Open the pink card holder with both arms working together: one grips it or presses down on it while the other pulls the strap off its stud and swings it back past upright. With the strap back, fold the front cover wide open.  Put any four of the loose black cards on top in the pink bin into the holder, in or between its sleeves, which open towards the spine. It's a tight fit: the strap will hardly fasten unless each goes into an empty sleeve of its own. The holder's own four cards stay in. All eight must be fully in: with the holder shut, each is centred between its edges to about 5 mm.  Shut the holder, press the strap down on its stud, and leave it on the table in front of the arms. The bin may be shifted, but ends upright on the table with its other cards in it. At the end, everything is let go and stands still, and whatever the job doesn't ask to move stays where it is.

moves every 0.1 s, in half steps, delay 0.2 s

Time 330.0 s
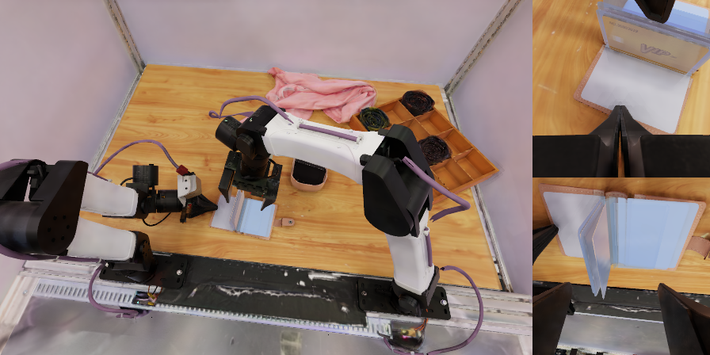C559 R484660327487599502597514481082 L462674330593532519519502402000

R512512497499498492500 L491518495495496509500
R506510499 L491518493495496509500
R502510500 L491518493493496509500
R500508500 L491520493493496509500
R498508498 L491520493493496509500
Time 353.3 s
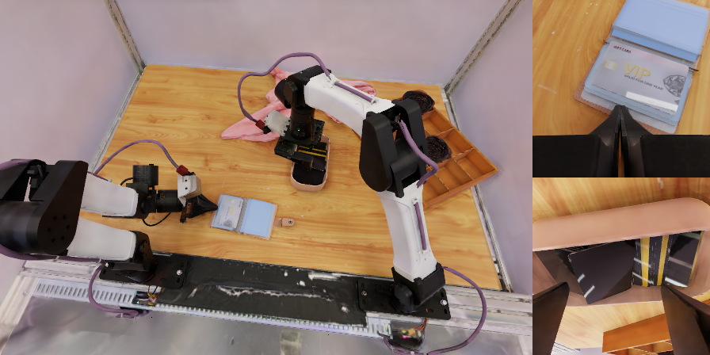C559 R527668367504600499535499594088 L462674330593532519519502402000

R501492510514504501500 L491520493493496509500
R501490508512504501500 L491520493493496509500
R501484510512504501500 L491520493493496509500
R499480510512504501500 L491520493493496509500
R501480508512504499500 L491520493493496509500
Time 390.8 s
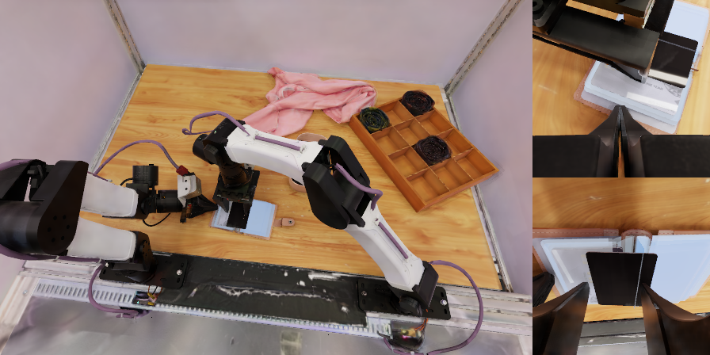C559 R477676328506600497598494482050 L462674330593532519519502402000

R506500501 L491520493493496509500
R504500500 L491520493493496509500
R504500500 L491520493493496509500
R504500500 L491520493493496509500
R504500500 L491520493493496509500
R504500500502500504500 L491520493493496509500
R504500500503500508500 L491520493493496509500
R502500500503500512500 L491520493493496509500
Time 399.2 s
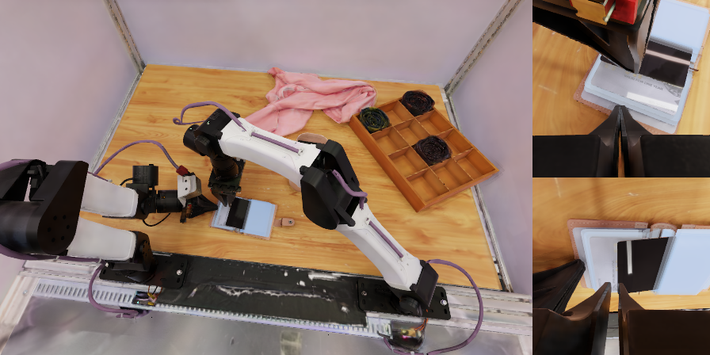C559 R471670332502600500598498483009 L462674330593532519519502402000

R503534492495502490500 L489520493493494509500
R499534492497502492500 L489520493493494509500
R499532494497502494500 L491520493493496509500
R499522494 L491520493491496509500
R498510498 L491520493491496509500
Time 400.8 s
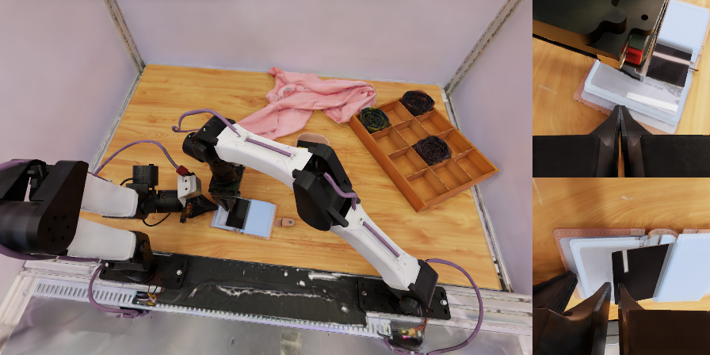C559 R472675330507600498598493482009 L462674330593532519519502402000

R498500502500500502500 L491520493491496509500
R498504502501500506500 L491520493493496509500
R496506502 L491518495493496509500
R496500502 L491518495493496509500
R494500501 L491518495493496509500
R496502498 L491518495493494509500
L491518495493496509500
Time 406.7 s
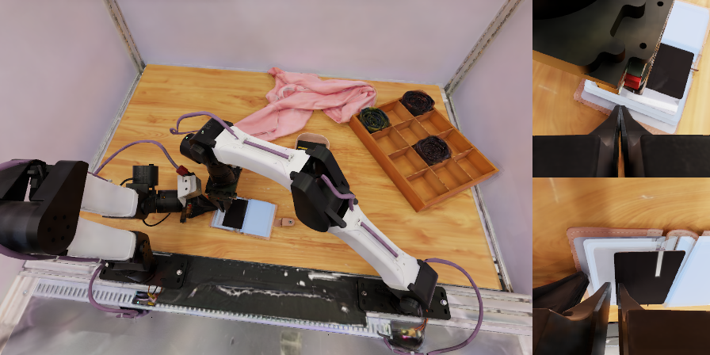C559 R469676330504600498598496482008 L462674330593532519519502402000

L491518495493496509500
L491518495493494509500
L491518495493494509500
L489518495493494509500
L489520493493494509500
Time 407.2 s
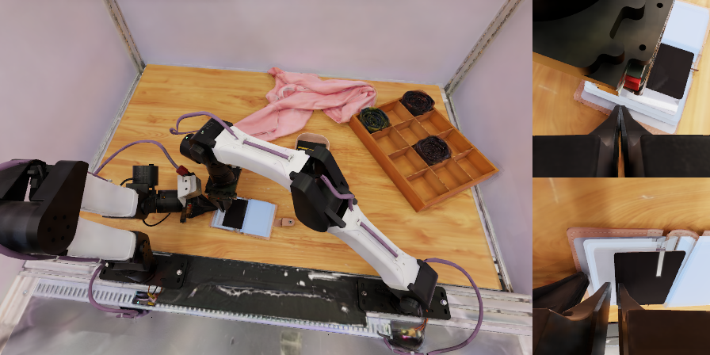C559 R469676330504600498598496482008 L462674330593532519519502402000

L489520493493494509500
L491520493493496509500
L491520493493496509500
L491520493493496509500
L491520493493496509500
R500492502500500502506 L491520493493496509500
R498486502500500502506 L491520493491496509500
R518486500500500504540 L491520493493496509500
R534486499501500506537 L491520493493496509500
R546486496501500506526 L491518495493496509500
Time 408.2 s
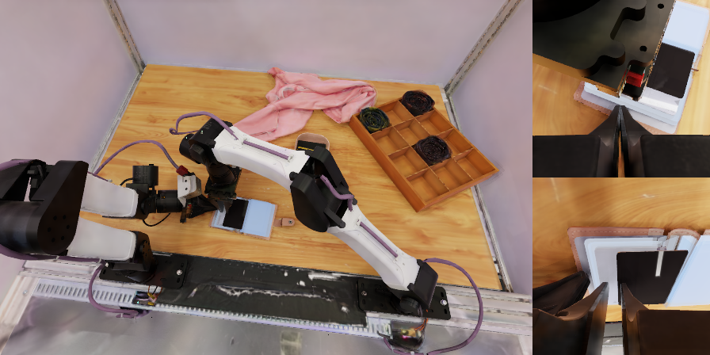C559 R468676330504600498598496481023 L462674330593532519519502402000

R539482505505500510500 L491518493493496509500
R532484501 L491518493493496509500
R540486500498496500517 L491518495493496509500
R546486500498496496517 L491518495493496509500
R550486499498496496513 L491518495493496509500
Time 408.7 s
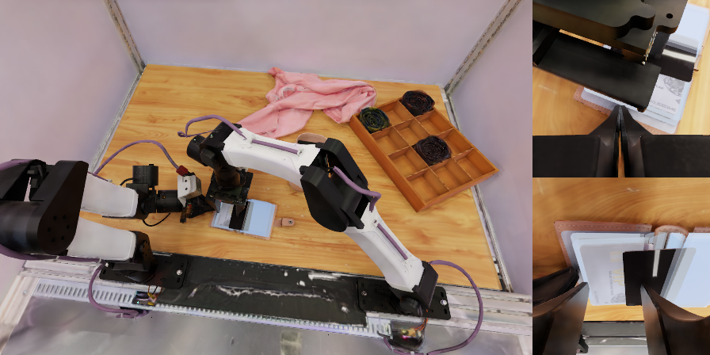C559 R471676328499600500598501481054 L462674330593532519519502402000

R544484502500496498518 L491518495493496509500
R539484507502496500517 L491518495493496509500
R539484507502496500512 L491518495493494509500
R543488506 L489518495493494509500
R541488506 L489518495493494509500
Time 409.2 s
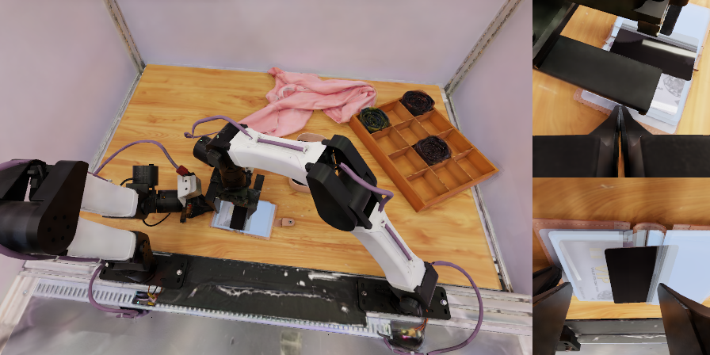C559 R474676327498600499598501480082 L462674330593532519519502402000

R541488506499496494500 L489520493493494509500
R541488506499496494500 L491520493493496509500
R541490506499496492500 L491518493493496509500
R539490507499496490500 L491520493493496509500
R539492505499496488500 L491518493493496509500
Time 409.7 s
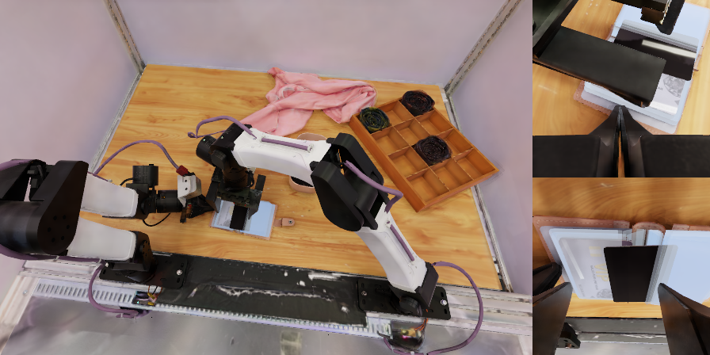C559 R475675327495600499598505481082 L462674330593532519519502402000

R538494503499496488500 L491518495493496509500
R538494503499498488500 L491518495493496509500
R536494501499498488500 L491518495493496509500
R528496501499498490500 L491518495493494509500
R496490502 L491518495493496509500
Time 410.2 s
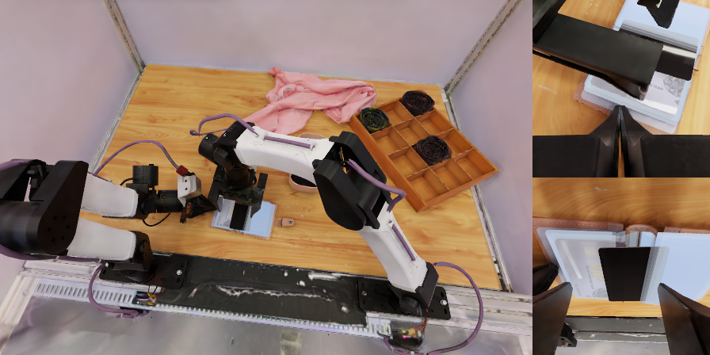C559 R480676328501600497598498482082 L462674330593532519519502402000

R474488502505500510500 L489518495493494509500
R468488501505500512500 L489520493493494509500
R468488501505500512500 L491518495493496509500
R470488503505500512500 L491518493493496509500
R474490506505502510500 L491520493493496509500
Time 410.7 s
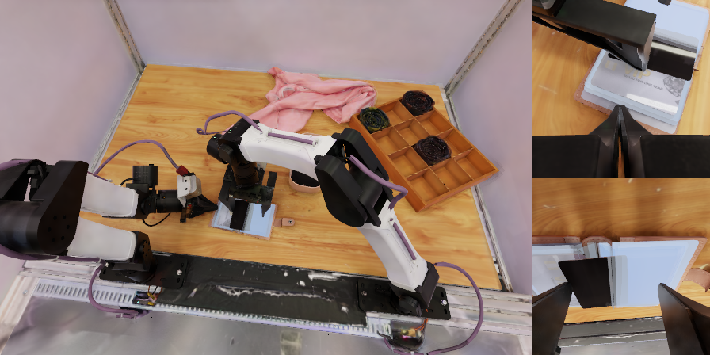C559 R484676328505600496598494482082 L462674330593532519519502402000

R481492508503502508500 L491518495493496509500
R487494507503504506500 L491518495493496509500
R492498503 L491518495493496509500
L491518495493494509500
L489518495493494509500
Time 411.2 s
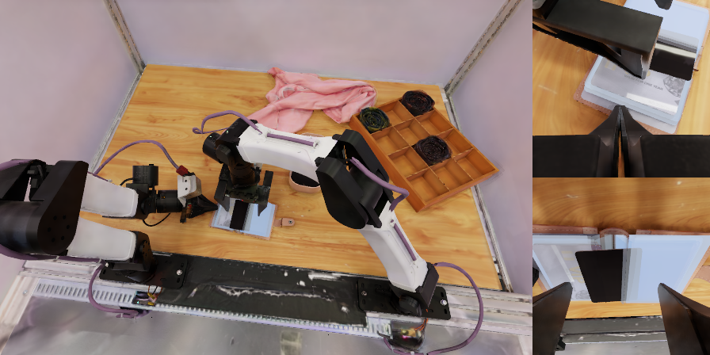C559 R481674328501600499598499483082 L462674330593532519519502402000

L489518495493494509500
R504502498 L489520493493494509500
R504502498 L491518493493496509500
R504502498 L491518493493496509500
R504502498 L491520493493496509500
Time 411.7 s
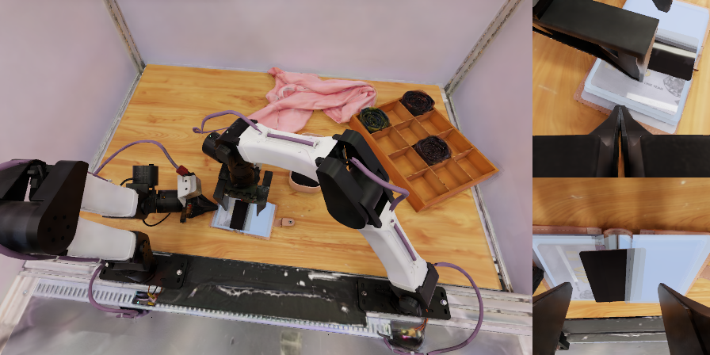C559 R480674328501600499598499481082 L462674330593532519519502402000

R504502498 L491518495493496509500
R504502498 L491518495493496509500
R504502498 L491518495493496509500
R510504497498500498506 L491518495493494509500
R516504499498500496506 L491518495493494509500
R522506498497500494500 L489518495493494509500
R524508500497500494500 L489520493493494509500
R522508500497498494500 L489520493493494509500
R516508501 L491520493493496509500
R512508503 L491520493491496509500
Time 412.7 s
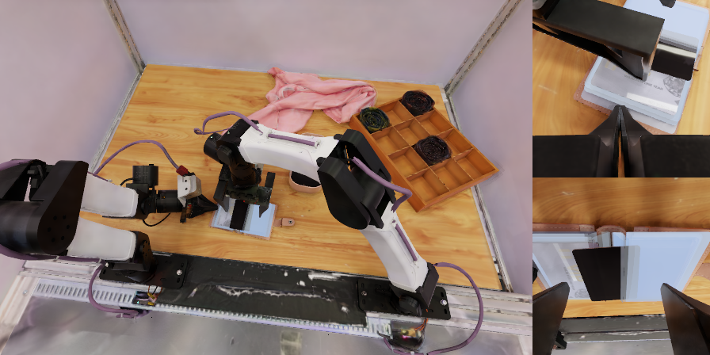C559 R482674327502600498598498481088 L462674330593532519519502402000

R511510505 L491520493493496509500
R511512505 L491520493493496509500
R509510505 L491518495493496509500
R509508505 L491518493493496509500
R509508505 L491518493493496509500
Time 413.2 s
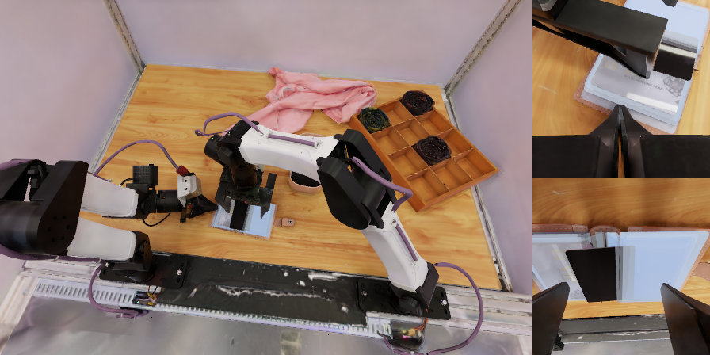C559 R482675327503600497598497481088 L462674330593532519519502402000

R511508505 L491518495493496509500
R509508505 L491518495493496509500
R509508505 L491518495493496509500
R506506503 L491518495493496509500
R504506502 L491518495493494509500
R504506500 L491518495493494509500
R504506500 L489518495493494509500
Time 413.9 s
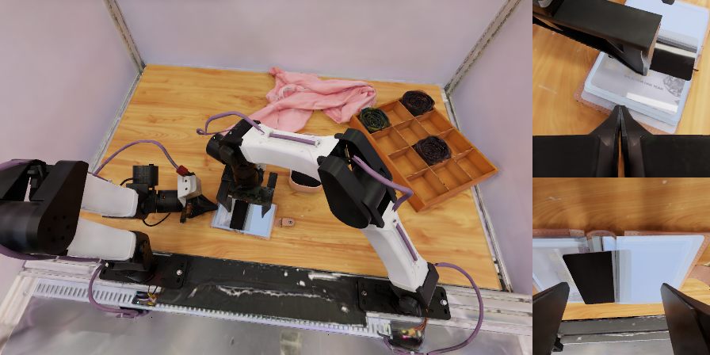C559 R483675328503600497598497482088 L462674330593532519519502402000

R502506500 L489520493493494509500
R502504500 L489520493493494509500
L491520493493496509500
L491520493493496509500
L491520493491496509500
L491520493491496509500
L491520493493496509500
L491518495493496509500
R500504502 L491518495493496509500
R500504504 L491518495493496509500
R500504504 L489518495493494509500
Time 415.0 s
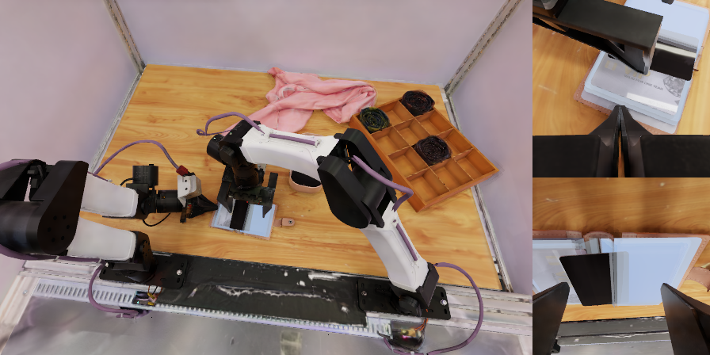C559 R484675328503600498598496482088 L462674330593532519519502402000

R500504502 L491518495493494509500
R500504502 L491518495493496509500
R500504502 L491518495493496509500
R500504502 L489520493493494509500
R500504502 L489518495493494509500
R500504502 L491518495493496509500
R500504500 L491520493493496509500
R498504500 L491518495493496509500
R500504500 L491518495493496509500
L491518495493496509500
L491518495493494509500
L491518495493494509500
L489518495493494509500
R498500500500500500490 L489520493493494509500
R498500500500500500490 L489520493493494509500
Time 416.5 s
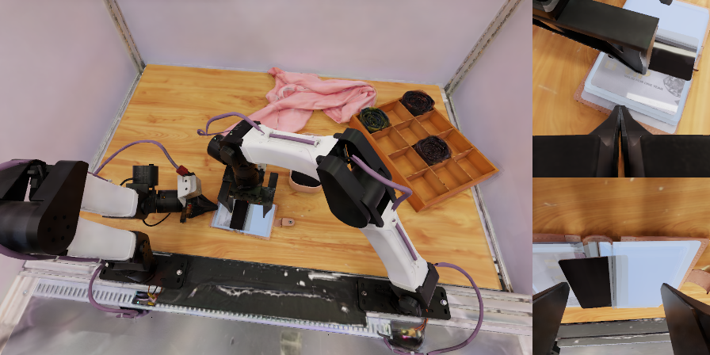C559 R484676328504600497598496482088 L462674330593532519519502402000

R498500500500500500493 L491520493493496509500
L491520493493496509500
L491520493491496509500
L491520493491496509500
R496500500500500502490 L491520493493496509500
R496500500502500502490 L491518495493496509500
R496500500502500502492 L491518495493494509500
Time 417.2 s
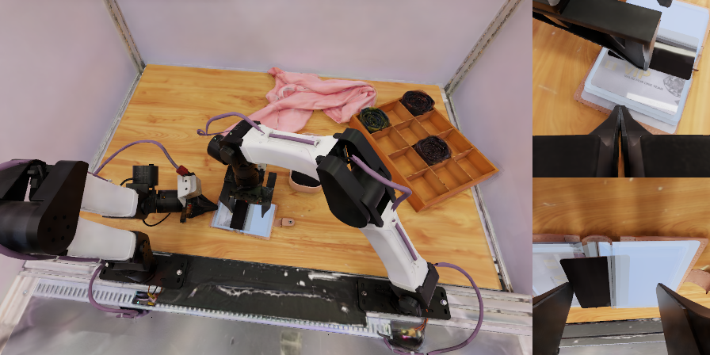C559 R484676328504600497598495482077 L462674330593532519519502402000

L491518495493496509500
L489518495493494509500
L489520493493494509500
R498500502500502502489 L491518495493496509500
R498500502500502502489 L491518495493496509500
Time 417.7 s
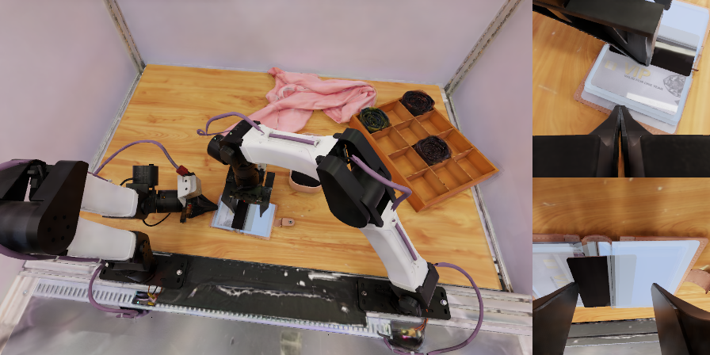C559 R484676328504600497598495482070 L462674330593532519519502402000

R496500502500500502492 L491520493493496509500
R494500501 L491518495493496509500
R494500503 L491518495493496509500
R496500502 L491518495493496509500
R496500502 L491518495493494509500
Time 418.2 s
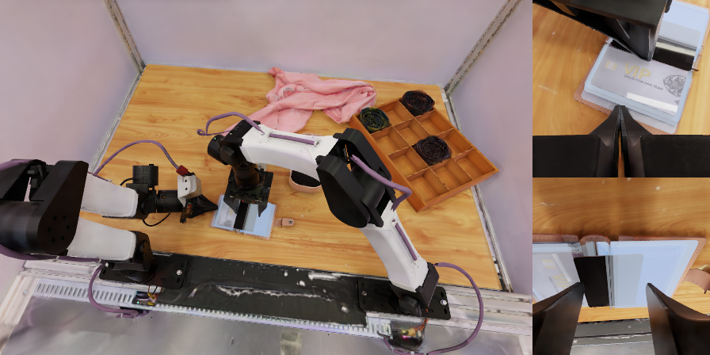C559 R484676328505600497598495483060 L462674330593532519519502402000

R496500500 L489518495493494509500
R496500500 L489518495493494509500
R496500500 L489520493493496509500
R496500500 L491518493493496509500
R496500500 L491518495493496509500
R496500500 L491518495493494509500
L491518495493496509500
R498494500502502504500 L491518495493496509500
R502490498 L489520493493494509500
R508490497503502506515 L489518495493494509500
R514490495501502508515 L491518495493496509500
R522492494501502508525 L491520493493496509500
R537494491498502502515 L491518495493496509500
R539498490498502496511 L491518495493496509500
R541504488495500490500 L491518495493494509500
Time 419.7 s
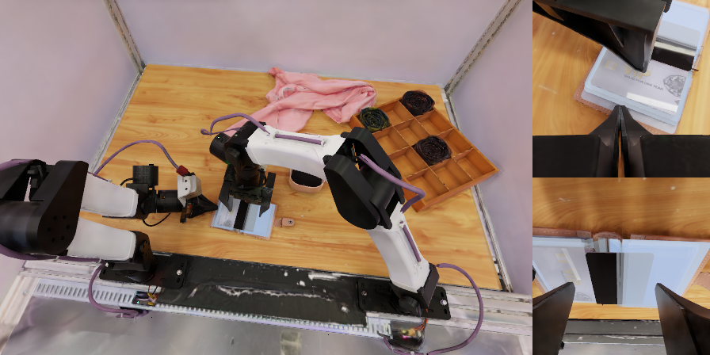C559 R482675329494600501598506482086 L462674330593532519519502402000

R539510486495500486500 L491518495493494509500
R539514486495500484500 L489518495493494509500
R539516486495500484500 L489520493493494509500
R539516486495500484500 L489520493493494509500
R539516486495500484500 L491520493493496509500
R539516486495500484500 L491520493491496509500
R539516486495500484500 L491520493491496509500
R539516486495500484500 L491520493493494509500
R539516486495500484500 L491518495493496509500
R539516486495500484500 L489518495493494509500
R539516486495500484500 L489520493493494509500
